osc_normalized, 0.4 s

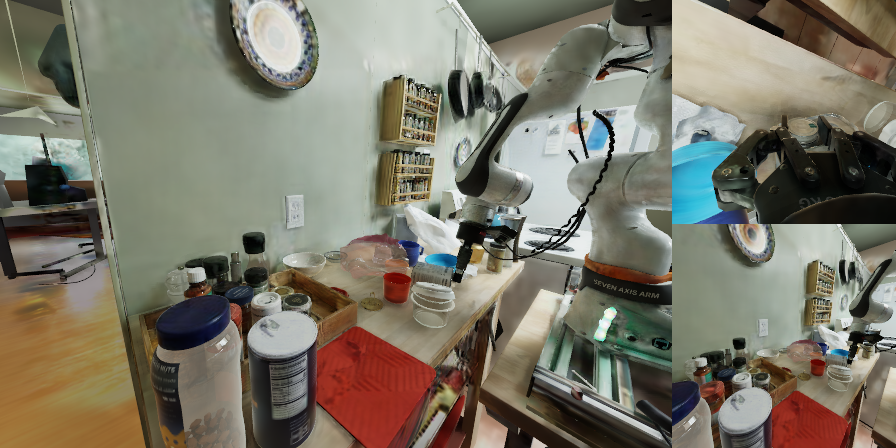R 299 56 36, 2 37 -93, -30 89 35, 42. Camera 51 766 333, 73 -65 -21, -66 -75 2

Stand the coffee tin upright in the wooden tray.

[0.008, -0.001, 0.180, 0.019, 0.030, -0.031, 0.96]
